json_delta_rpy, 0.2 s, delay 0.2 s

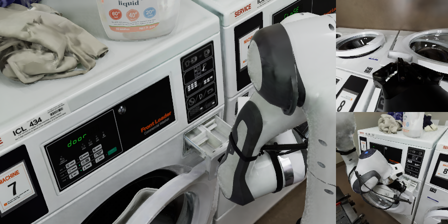R 463 -201 64, 43 -19 -88, -11 96 -26, 0. Camera -173 430 1074, 59 -40 -70, -56 -83 0

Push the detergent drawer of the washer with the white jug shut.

{"arm": {"position": {"x": 23.8, "y": 2.5, "z": 0.7}, "rotation": {"roll": -0.1, "pitch": -1.4, "yaw": 0.6}}}
